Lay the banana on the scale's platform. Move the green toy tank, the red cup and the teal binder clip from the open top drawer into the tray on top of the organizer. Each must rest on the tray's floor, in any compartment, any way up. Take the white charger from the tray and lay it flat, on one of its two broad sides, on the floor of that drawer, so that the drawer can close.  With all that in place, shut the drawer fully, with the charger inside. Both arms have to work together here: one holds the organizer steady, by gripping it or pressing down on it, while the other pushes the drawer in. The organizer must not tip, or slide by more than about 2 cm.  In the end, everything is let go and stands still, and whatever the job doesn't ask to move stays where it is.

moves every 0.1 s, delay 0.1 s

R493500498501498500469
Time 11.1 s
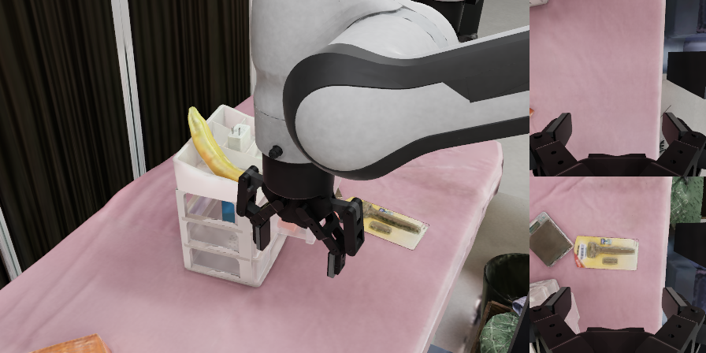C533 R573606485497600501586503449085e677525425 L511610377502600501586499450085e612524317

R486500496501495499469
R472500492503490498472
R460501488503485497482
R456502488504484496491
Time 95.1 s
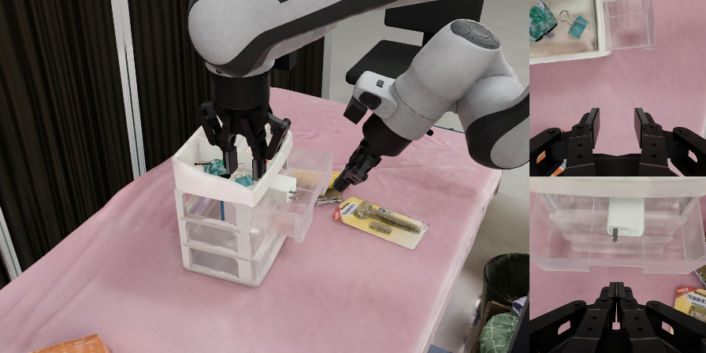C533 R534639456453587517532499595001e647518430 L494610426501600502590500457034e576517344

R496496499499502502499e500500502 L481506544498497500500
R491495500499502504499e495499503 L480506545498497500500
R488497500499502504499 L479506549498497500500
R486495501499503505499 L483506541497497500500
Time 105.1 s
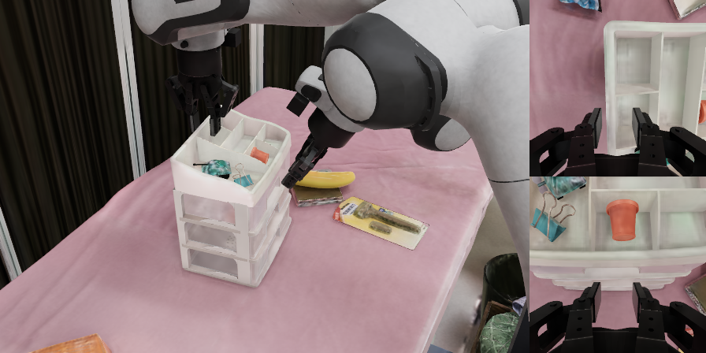C533 R514640464454587517535500594036e628518440 L474625481500600500594500466030e541546382

R543486494501499501540e550495477 L497480501
R539484495502499502536e550496481 L497469501500499500540
R533485496502500502527 L498465501500500500540
R528488497501500501518 L498463502500500500540
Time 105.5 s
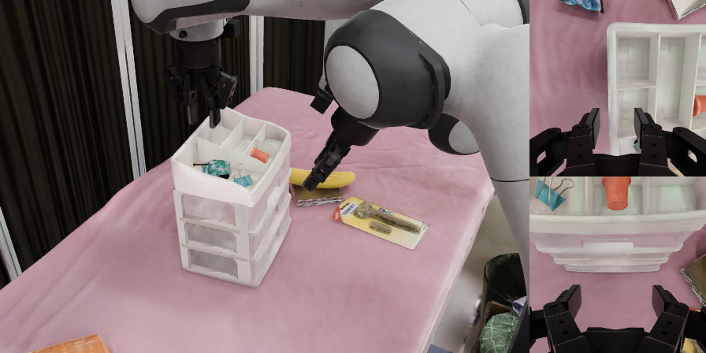C533 R524637463454587516534500594072e637517436 L473619480500600500594500466038e541545381

R523491498500500501509 L499466503500500499540
R517494498 L500475504500500499533
R512497498 L500481505500500499524
R509499498 L501485505500500499515
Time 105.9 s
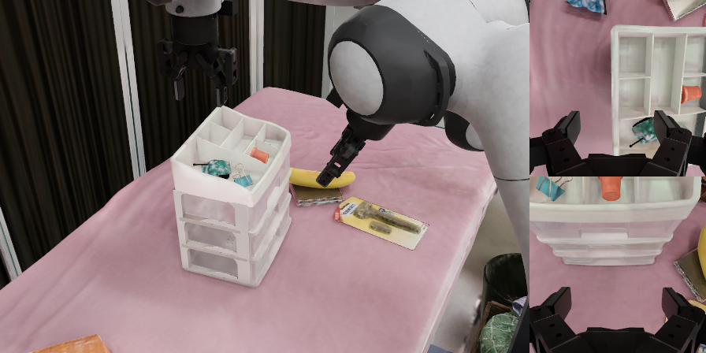C533 R529635462454587517534500594085e644517434 L473610480499600500594501467074e542544381

R507500498 L501487505500501499506
R505500498 L500487505
R505499498 L500488505
R504499498 L500488505
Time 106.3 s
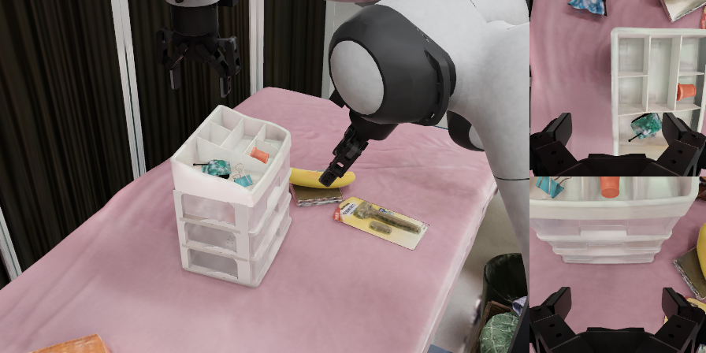C533 R530635462454587517534500594085e646517434 L473606480499600500594501467085e542544381

R503499499 L500489505
R502499500 L500491505
L500494506
L500496506
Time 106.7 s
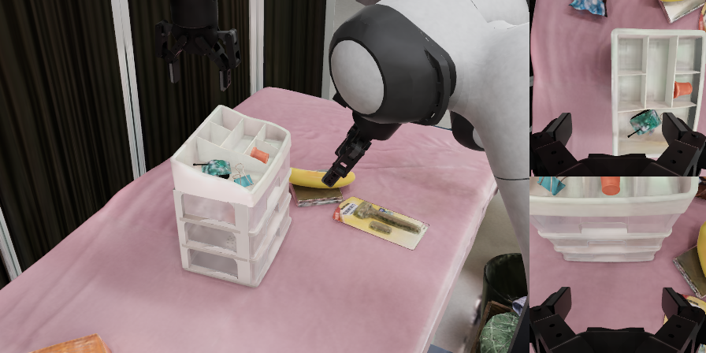C533 R531635462453587517534500594085e647517434 L473603479499600500594501467085e542544381

L499498506
L499499505
L499500505
L499500505
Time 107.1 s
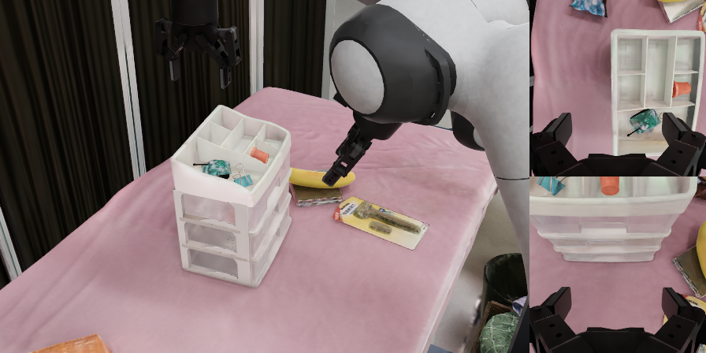C533 R531634462453587517534500594085e647517434 L473602479499600500594501467085e542544381

L499500506
L498501506
L498501504
L498501502
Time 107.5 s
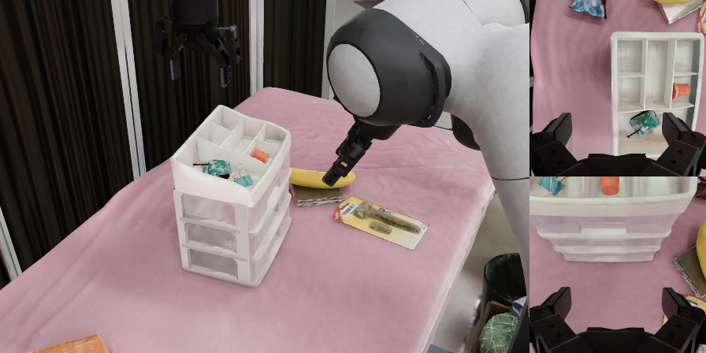C533 R531634462453587517534500594085e647517434 L473602481500600500594500467085e542545382

hold
hold
L502498499
L502499500
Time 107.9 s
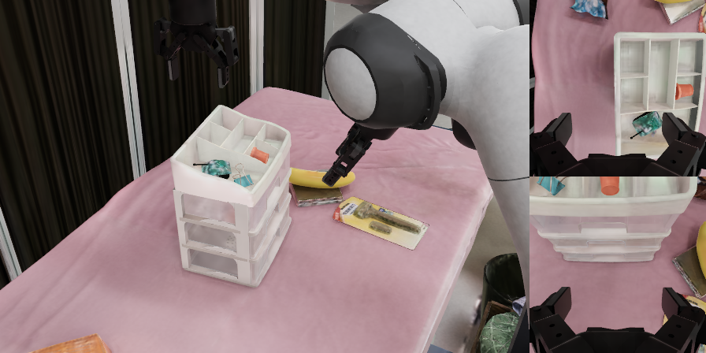C533 R531634462453587517534500594085e647517434 L472603481500600500594500466085e541547383

L502499499
L502500499
hold
hold
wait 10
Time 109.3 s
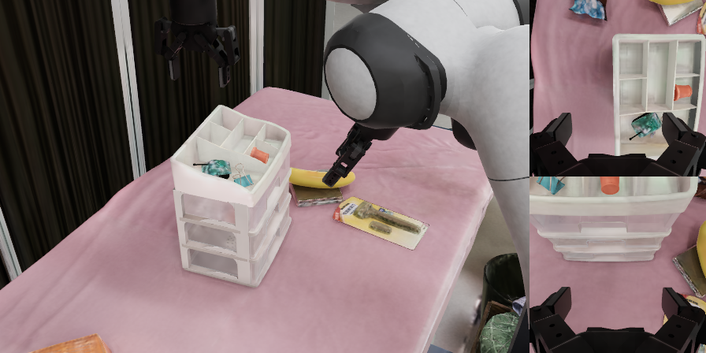C533 R531635462454587517534500594085e647517434 L473603481500600500594500466085e541546383

hold
hold
hold
hold
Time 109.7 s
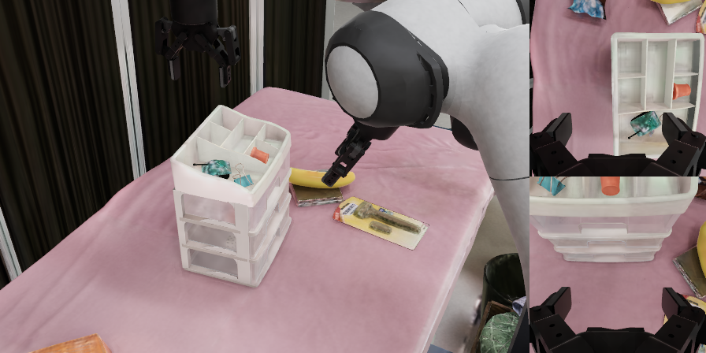C533 R530635462453587517534500594085e647517434 L473603481500600500594500466085e542546383

hold
hold
hold
hold
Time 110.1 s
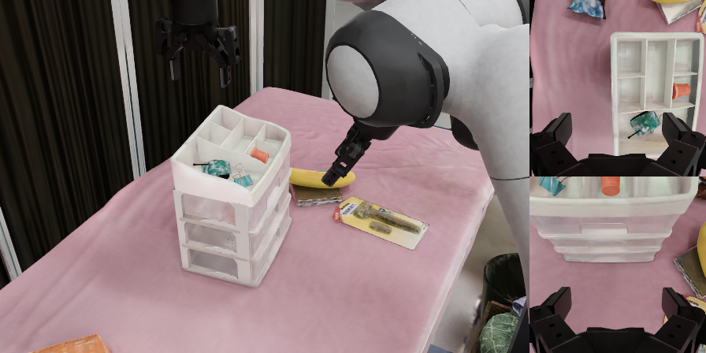C533 R530634462453587517534500594085e647517434 L473603481500600500594500466085e542546383

done
